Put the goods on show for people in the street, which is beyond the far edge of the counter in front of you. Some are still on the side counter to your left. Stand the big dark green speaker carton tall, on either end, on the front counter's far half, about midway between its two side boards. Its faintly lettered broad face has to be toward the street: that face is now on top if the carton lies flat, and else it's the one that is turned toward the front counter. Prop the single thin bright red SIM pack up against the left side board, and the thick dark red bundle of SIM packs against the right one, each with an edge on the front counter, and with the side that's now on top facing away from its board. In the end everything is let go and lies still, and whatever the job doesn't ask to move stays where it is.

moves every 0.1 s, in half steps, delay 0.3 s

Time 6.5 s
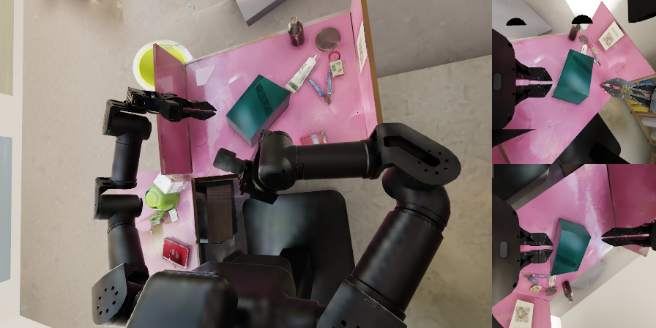C570 R449683274482579559552457574008e537629244 L401684297552585508465530411007e346636214

R496508498498498498500 L500506506500504504500e505486512
R494506498 L502506504500506504500e503486512
R494506498498498498500e491474514 L502504504502506502500
R496506496e491468514 L502504504500504500500
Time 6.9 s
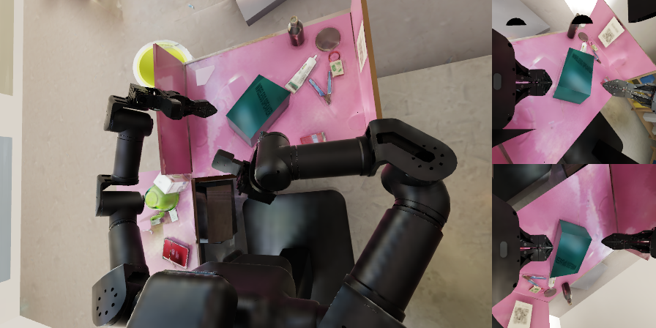C570 R448685273483580557550457575000e535626246 L401686298550586506461529413000e349635217

R498502500500498496500 L502504504500504502500
R496504498 L502504504500504502500
R496506498500498496500 L502504504500506502500
R496506498e489480509 L502506504
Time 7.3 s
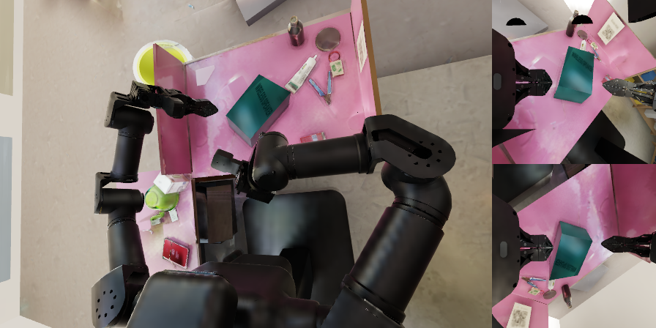C570 R447686273484581556548457576000e534623248 L402687299550587504457529414000e351633219

R494506498e489474511 L502504504500504502500
R496504500500498498500 L500506502500504502500
R496504498 L502504504500506502500
R498504498498498498500 L500504504e507486512
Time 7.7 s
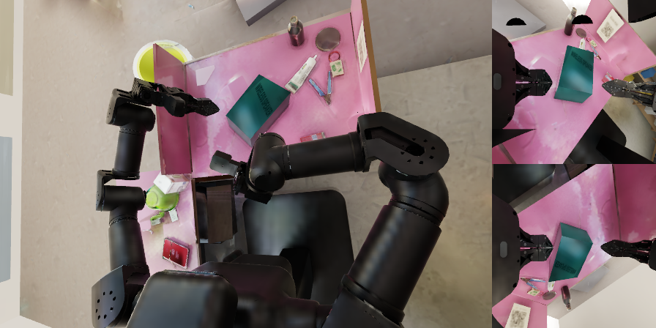C570 R446687272484581556547456577000e532621249 L402688300549587503454528416000e353633221

Re494484506 Le500486506
Re496486506
hold
hold
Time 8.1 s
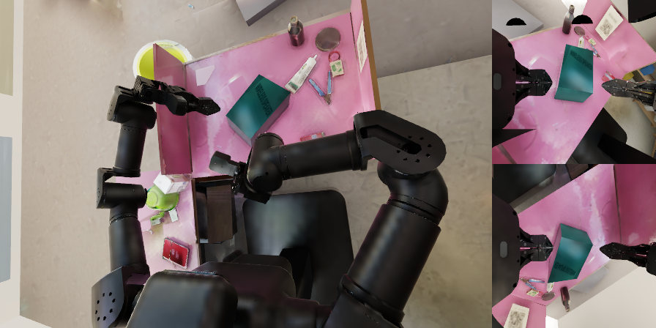C570 R446688272485582555546457577000e531619250 L403689300549587501452528417000e355632223

hold
R498512500 L502512498
R496522502 L502522498
R498528502 L502530494
R500526500 L504528494
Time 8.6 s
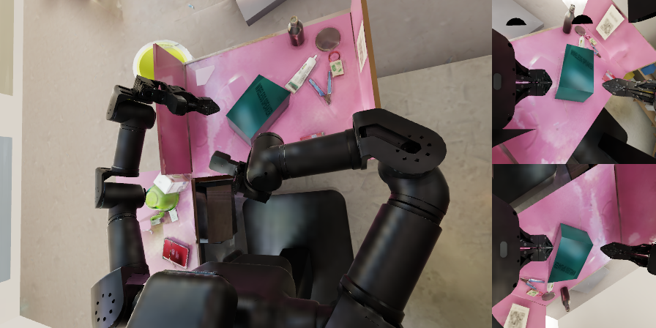C570 R445688272484582555546456578000e531618250 L403689301548587502452528417000e355631223

R500524500e494498502 L504524494
R500522502e494494504 L502522496
R500516506 L502520496
R500512504 L502516496
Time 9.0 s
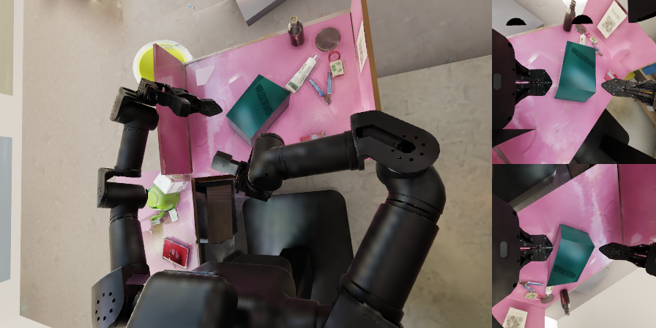C570 R445693272484582555546457578000e530620250 L403693300548588502452528417000e355632223

R498512502 L504514496
R498514504 L506514496
R496514504 L506516494
R496512504 L506514494
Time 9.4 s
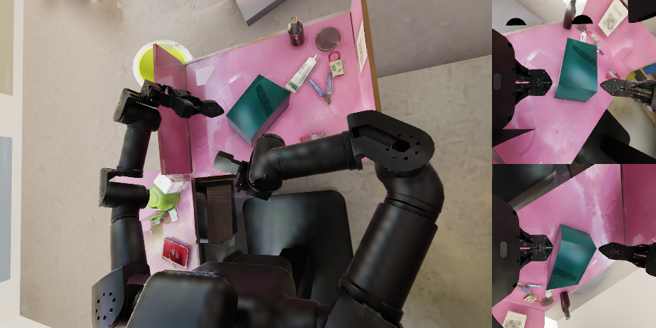C570 R445696272484582555545456578000e530620250 L403696300548588502452528417000e356633223

R498510502 L506512494
R498510504e494492504 L504510496
R498510504e494490504 L504510496
R500506506 L504510496
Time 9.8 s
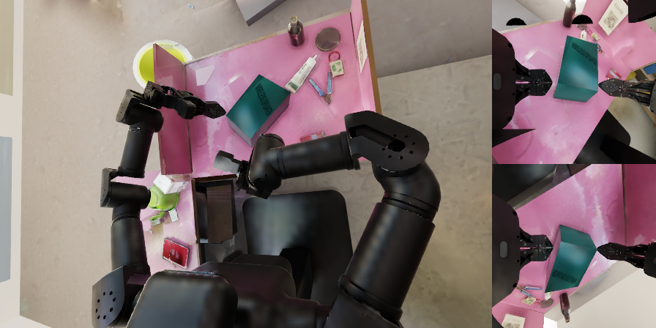C570 R444698273485582555545456578000e529620250 L404698299548588502452528417000e356634222

R500506506 L504510496
R498506504 L506510496
R498508504 L506510496
R498510504 L504510494
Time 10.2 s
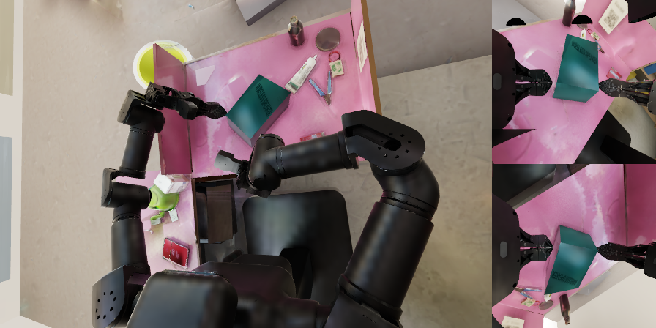C570 R443699273485582555545456578000e528620250 L405700299548588502452528417000e356635222

R498510504 L504510494
R498508502 L504510496
R498508502 L502510496
R498506502 L502508496
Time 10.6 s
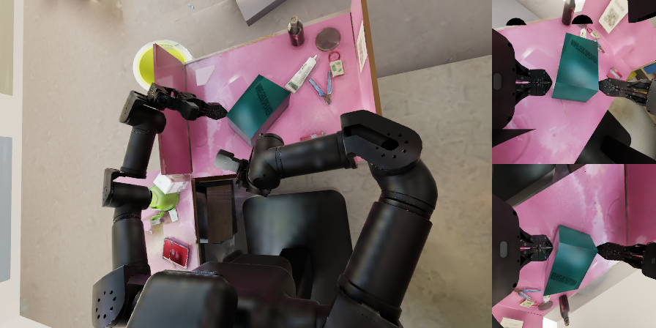C570 R443701274485582555545456578000e527620250 L406701298548587502452528417000e356635222

R500504502 L502508496
L502504498
hold
hold
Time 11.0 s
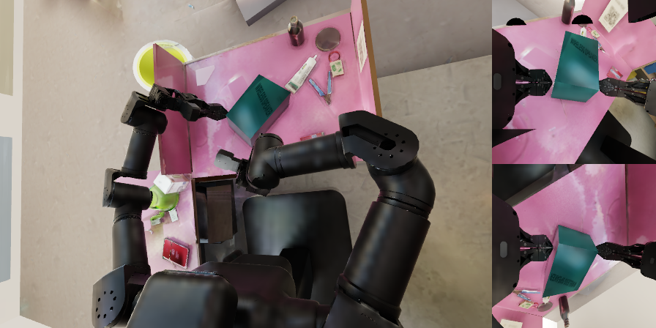C570 R442701274485582555545456578000e526621251 L406702298548587502452528417000e356636221

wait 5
R492500504 L506500496
R483498509 L511498491
R481496509 L513498489
R481494513 L517498487
R479492515 L521498487
R479490515 L525498485
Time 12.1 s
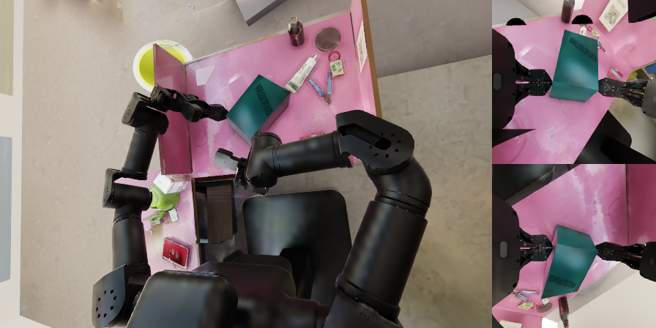C570 R441702275485582555545457578000e525621251 L407702297548588502452527416000e355636221

R483478517 L527488491
R487468519 L528478496500506496500
R493458522504494504500 L531470492502500496500
R499452526506488504500 L535464490502492494500
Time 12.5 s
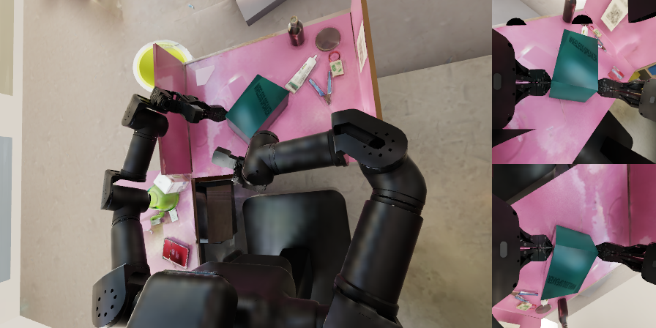C570 R440703275486583553544457579000e523620251 L406702297546589503454527416000e353637219

R495460524508492506500 L531474488502496492500
R499464524508486506500 L531478480502490492500
R503464524506476506500 L532476474500480494500
R503464524506482504500 L534478474500488494500
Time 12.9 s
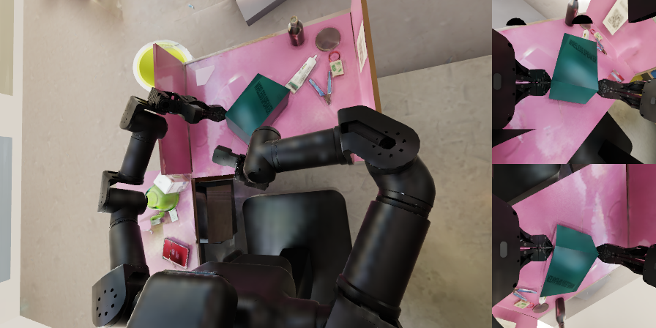C570 R442700276484584551540458581000e526617251 L407699296545589506458527414000e350637216

R502466528506482504500 L533480476502490494500
R500466528506476504500 L533480476500482494500
R502464530508480504500 L535478476500484494500
R500466530508480506500 L535480478500486494500
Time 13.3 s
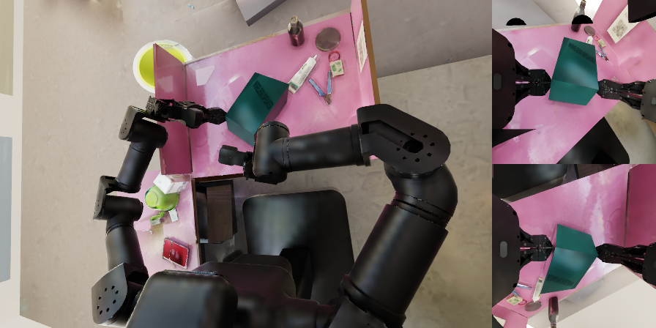C570 R445698278477584548529459586000e533613250 L408696294544589513470528409000e344638211

R498468530506476506500 L535480480500484494500
R498466532504476504500 L537480480500484494500
R494464532506478506500 L535480484502486494500
R492464534506480506500e531484484 L533480490502488496500
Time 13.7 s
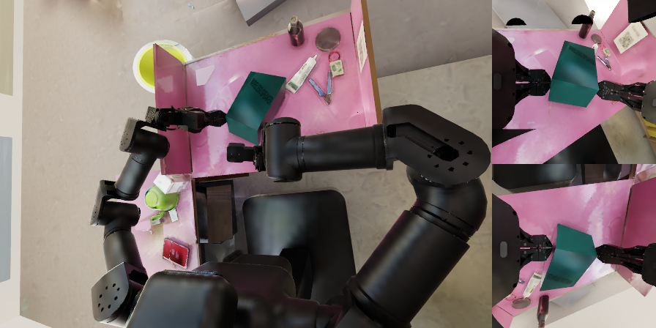C570 R449695282468584543513459590000e542608247 L410694292541588522488529405000e341639206

R490466530504480506500 L533480490500488496500
R487468525504484506500 L530482494500490496500
R485468525506486506500 L530482496502494496500
R483470525504488506500 L528482500502496496500
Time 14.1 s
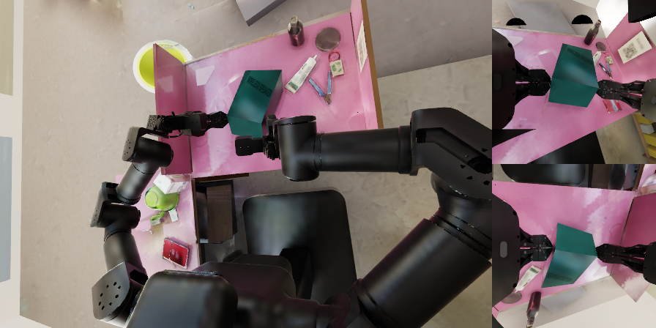C570 R451693287463585539502459591000e548604245 L412692291539588528500530405000e340640204

R481470523504490506500 L528482502502498496500
R481470521504490506500 L526482501502498496500
R479470517504490506500 L524482501502498496500
R479472517504490506500 L524482501
